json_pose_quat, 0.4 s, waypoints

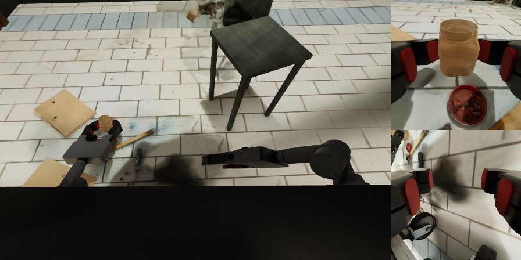R 428 -94 150, 21 61 -76, 8 -79 -61, 106. L 701 490 61, 93 -1 -37, -1 -100 0, 47. Base. Camera 136 -2 941, 51 0 -86, -1 -100 0
{"right": {"position": [0.428, -0.094, 0.150], "rotation": [0.327, -0.938, -0.002, -0.114], "gripper": 0.106}, "left": {"position": [0.701, 0.490, 0.061], "rotation": [0.004, 0.826, -0.006, 0.563], "gripper": 0.047}, "base": [0.000, 0.000, 0.000]}

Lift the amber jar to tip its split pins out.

{"left": {"position": [0.702, 0.491, 0.050], "rotation": [0.002, 0.828, -0.008, 0.561], "gripper": 0.036}}
